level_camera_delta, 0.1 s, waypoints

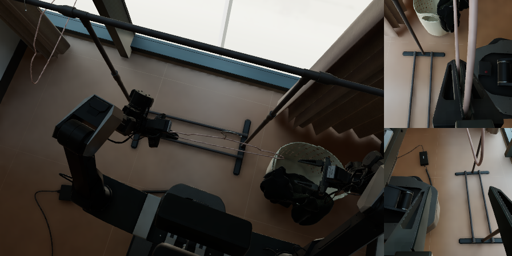R 341 885 77, -90 35 26, 28 0 96, 62. L -58 928 199, 79 59 -18, -22 -1 -98, 5. Camera 1821, 0 97 24, 100 0 0

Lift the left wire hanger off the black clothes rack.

R500500500501500499499 L507501495500505500495
